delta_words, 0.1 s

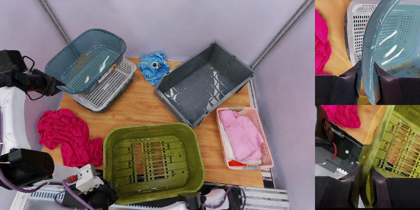R -175 648 -16, -23 72 65, 87 -16 47, 14. L -414 594 366, -7 83 56, 47 -47 75, 20. Camera 831, 1 91 42, 100 -1 0

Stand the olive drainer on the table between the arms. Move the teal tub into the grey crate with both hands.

R right 20 down 4 away 5 tipaway 2 tipright 6 close 14 L tipaway 0 close 20
